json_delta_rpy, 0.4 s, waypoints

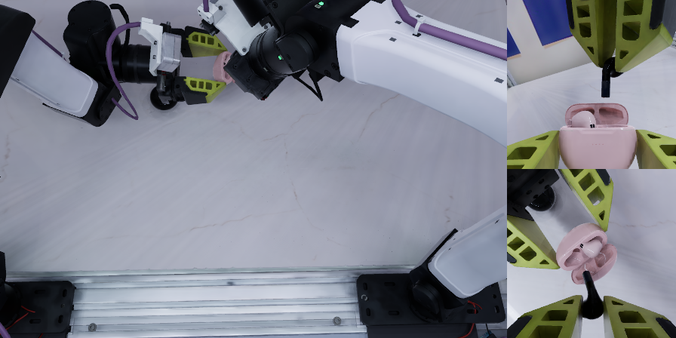R 305 -54 155, 45 29 -84, 73 -66 16, 15. L 333 -10 116, -6 -100 -3, -96 6 -27, 50. Camera -98 -51 706, 41 -1 -91, -2 -100 0

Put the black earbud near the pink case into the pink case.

{"right": {"position": {"x": -1.5, "y": 9.5, "z": -4.3}, "rotation": {"roll": 0.4, "pitch": 1.8, "yaw": 3.3}, "grip": 0.11}, "left": {"position": {"x": 0.2, "y": 0.0, "z": -0.3}, "rotation": {"roll": 0.0, "pitch": 0.1, "yaw": 0.1}, "grip": 0.09}}
